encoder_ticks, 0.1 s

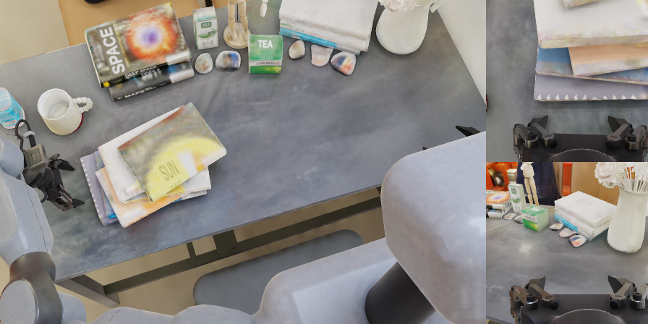R joints 44 -62 -106 137 41 -19 -18, 294 -341 202, 79 21 -58, 25 -97 -1, 89. L joints 16 -40 18 -47 8 -13 76, 497 447 17, 1 -34 -94, -100 -4 0, 89. Camera -8 200 1397, 30 -10 -95, -31 -95 0
2544,1340,843,3608,2519,1828,1845,89,2225,1595,2252,1512,2144,1898,2917,89

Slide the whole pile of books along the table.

2544,1340,843,3608,2519,1828,1845,89,2225,1596,2256,1512,2139,1898,2914,89
